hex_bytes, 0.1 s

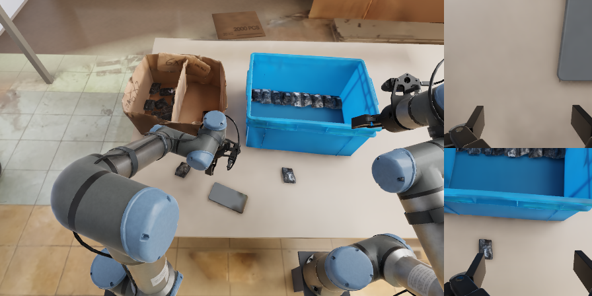R 456 605 467, 0 89 46, 100 0 1, 88. L -10 952 513, 0 100 0, -35 0 -94, 87. Camera 1022, 2 85 53, 100 -2 0

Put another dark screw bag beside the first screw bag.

8008008008008008000006AD882808806800840014
